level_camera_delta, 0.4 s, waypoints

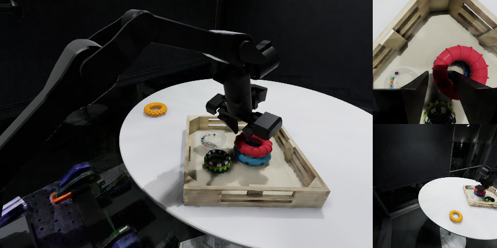R 148 307 452, 25 94 21, 64 0 -76, 37. Camera 367, 0 52 85, 100 1 0

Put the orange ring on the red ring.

R482418529507493489499
